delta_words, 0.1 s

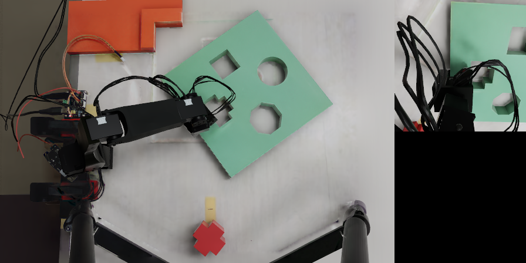R -23 524 95, 1 100 0, 79 -1 61, 19. Camera 542, -6 99 15, 100 6 0

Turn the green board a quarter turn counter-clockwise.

R right 9 near 9 ccw 8 close 19
